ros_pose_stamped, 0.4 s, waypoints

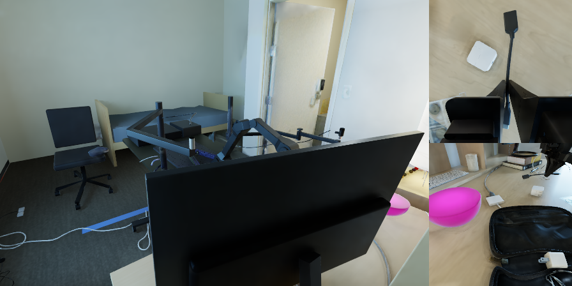R 473 62 69, 26 17 -95, 53 -85 0, 3. Camera 876 -667 603, -76 55 -33, 59 81 0
pose: {position: {x: 0.4730, y: 0.0617, z: 0.0690}, orientation: {x: -0.950, y: -0.271, z: -0.149, w: 0.044}}
gripper: {position: 0.0031}

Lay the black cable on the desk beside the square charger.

pose: {position: {x: 0.4868, y: 0.0671, z: 0.0407}, orientation: {x: -0.958, y: -0.241, z: -0.151, w: 0.040}}
gripper: {position: 0.0000}
